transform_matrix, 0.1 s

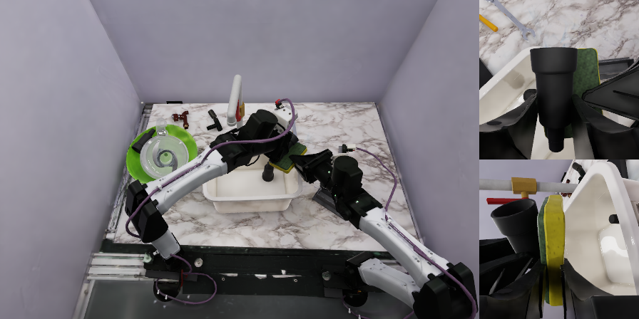R 299 -83 257, 82 52 -24, -10 -29 -95, 13. L 324 -37 288, 62 -61 -50, -65 -75 10, 37. Camera -162 30 974, 53 8 -85, 10 -99 -3
right matrix: 0.567 -0.102 0.817 0.299 -0.803 -0.287 0.522 -0.083 0.181 -0.952 -0.245 0.257; gripper: 0.013
left matrix: 0.438 -0.653 0.618 0.324 -0.265 -0.751 -0.605 -0.037 0.859 0.101 -0.502 0.288; gripper: 0.037

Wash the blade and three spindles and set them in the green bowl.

right matrix: 0.565 -0.129 0.815 0.274 -0.807 -0.293 0.513 -0.059 0.172 -0.947 -0.269 0.267; gripper: 0.000
left matrix: 0.438 -0.653 0.618 0.325 -0.265 -0.751 -0.605 -0.036 0.859 0.101 -0.502 0.288; gripper: 0.000
